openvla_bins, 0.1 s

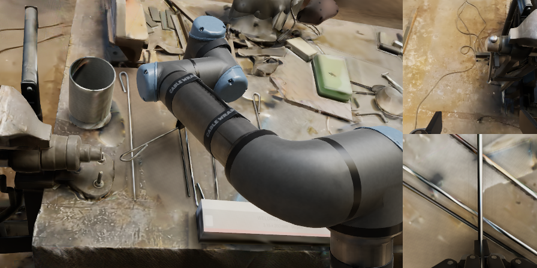R -54 -27 1148, -23 65 73, 65 65 -38, 6. L -538 40 483, -31 20 93, 95 0 32, 88. Camera 881, 23 -65 -73

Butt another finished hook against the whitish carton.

134 127 131 124 141 142 1 128 128 128 128 128 128 255
